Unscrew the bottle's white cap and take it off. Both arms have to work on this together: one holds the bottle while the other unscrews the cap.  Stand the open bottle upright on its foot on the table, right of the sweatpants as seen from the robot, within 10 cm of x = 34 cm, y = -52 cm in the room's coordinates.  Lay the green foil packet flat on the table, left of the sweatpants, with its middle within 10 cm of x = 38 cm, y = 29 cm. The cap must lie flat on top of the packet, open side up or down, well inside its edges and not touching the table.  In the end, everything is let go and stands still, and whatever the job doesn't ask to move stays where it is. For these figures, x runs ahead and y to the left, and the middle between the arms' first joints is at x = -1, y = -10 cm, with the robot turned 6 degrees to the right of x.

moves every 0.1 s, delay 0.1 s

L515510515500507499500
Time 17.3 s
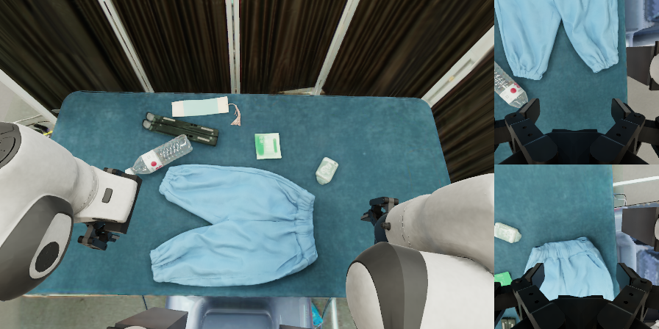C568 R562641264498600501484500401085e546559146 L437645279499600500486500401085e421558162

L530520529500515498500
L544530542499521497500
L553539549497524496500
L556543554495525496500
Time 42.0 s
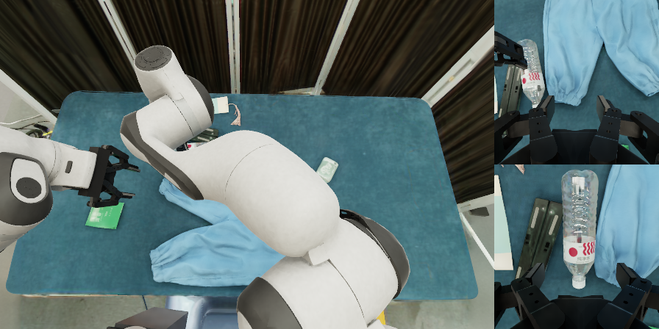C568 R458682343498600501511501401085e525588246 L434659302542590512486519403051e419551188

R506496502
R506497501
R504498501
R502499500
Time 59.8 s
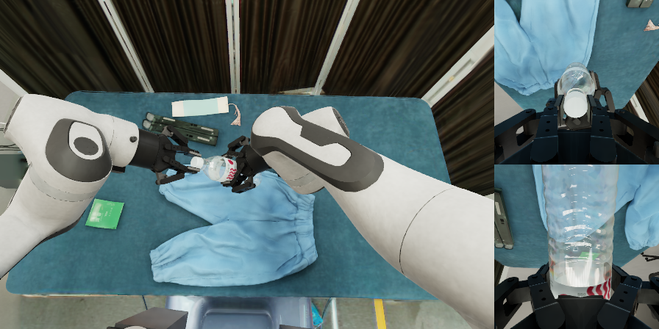C568 R486673313426567493510500401059e562563225 L472651312567574507505486599027e426550201

L500503502
L500503502
L500503502
L500503502
L498500501
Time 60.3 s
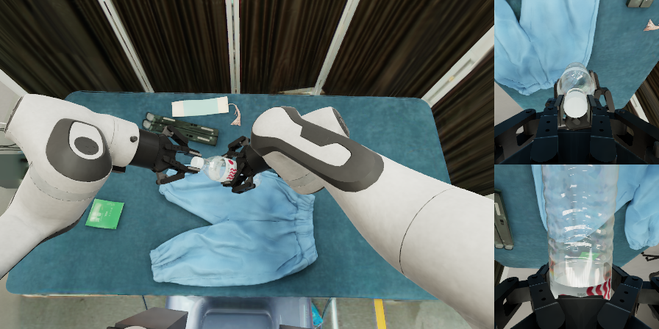C568 R486673313426567493510500400059e562563225 L472651312567574507505486599027e426550201

L496498501
L491492500
L487487500
L468483496499501503490
L450480493499500506490
R522498493500502505490 L436496488499500511490
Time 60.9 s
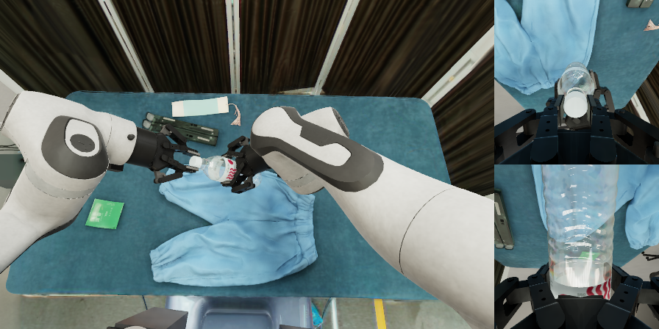C568 R485673313426567493509500400059e563563225 L470650312567574505506487599027e426550201

R546496486501504510490 L428514484500499514490
R568494478501505514490 L431528478500499516490
R581494471502506516490 L435536474500499517490
R583494468502506516490 L436541475500500518490
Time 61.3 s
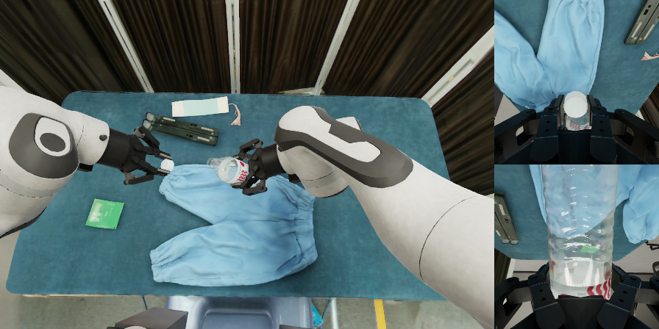C568 R495671311419558496505500400059e566562222 L452655310557582504507491599027e425550201

R579494467502506516490 L436543476501500518490
R575493467502506515490 L435543478501500518490
R573493468502506516490 L434545479501501518490
R572492469502506516490 L433546480501501518490
